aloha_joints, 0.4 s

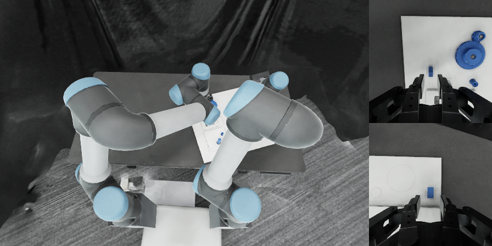R joints -213 -69 118 -154 -73 -49, 585 -388 61, 37 12 -92, 30 -95 0, 33. L joints -227 -66 102 -127 -91 -64, 497 -99 78, 0 -3 -100, 28 -96 2, 22. Camera -92 -42 1046, 46 2 -89, 1 -100 -2
[-3.969, -1.158, 1.782, -2.214, -1.587, -1.114, 0.26, -3.726, -1.207, 2.066, -2.688, -1.267, -0.850, 0.39]

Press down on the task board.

[-3.825, -1.115, 1.911, -2.561, -1.745, -0.983, 0.27, -3.726, -1.207, 2.066, -2.688, -1.267, -0.850, 0.39]
